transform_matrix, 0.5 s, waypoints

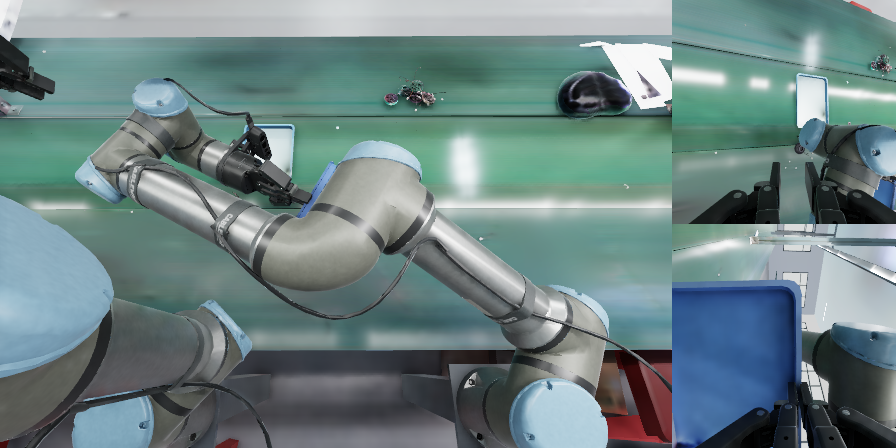R 370 60 216, -44 -90 4, 5 2 100, 6. L 480 470 381, 24 -39 -89, 0 -91 41, 26. Camera 76 1 759, 40 0 -91, 0 -100 0
right matrix: 0.899 0.046 -0.436 0.370 -0.438 0.017 -0.899 0.060 -0.035 0.999 0.035 0.216; gripper: 0.006
left matrix: 0.971 0.003 0.239 0.480 0.100 -0.914 -0.394 0.470 0.218 0.406 -0.887 0.381; gripper: 0.026

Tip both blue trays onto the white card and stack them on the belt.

right matrix: 0.951 -0.057 -0.304 0.454 -0.288 -0.521 -0.803 0.073 -0.113 0.851 -0.512 0.184; gripper: 0.000
left matrix: 0.971 0.004 0.240 0.480 0.101 -0.914 -0.394 0.470 0.217 0.406 -0.887 0.381
